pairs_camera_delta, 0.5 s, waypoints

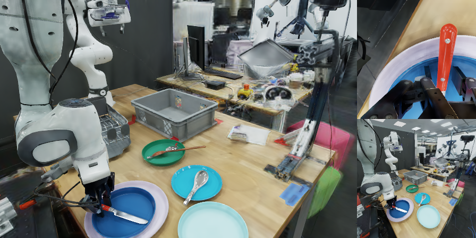R -225 269 655, 4 90 44, 28 -43 86, 35. Camera 540, -5 -90 -43

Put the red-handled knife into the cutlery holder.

position x=+0 y=+0 z=+0 rotation rx=-0.2 ry=+0.3 rz=+0.0 grip=-35
